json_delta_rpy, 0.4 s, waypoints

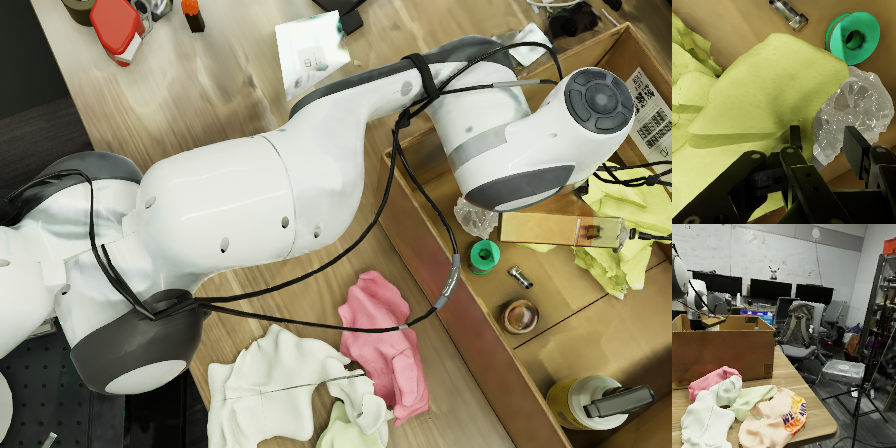R 752 287 115, 3 1 -100, -100 8 -3, 33. Camera 494 0 1089, 0 25 -97, 100 -1 0

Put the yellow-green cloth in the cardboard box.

{"arm": {"position": {"x": -16.6, "y": -5.5, "z": 169.7}, "rotation": {"roll": -0.1, "pitch": 0.0, "yaw": 0.0}, "grip": 0.40}}
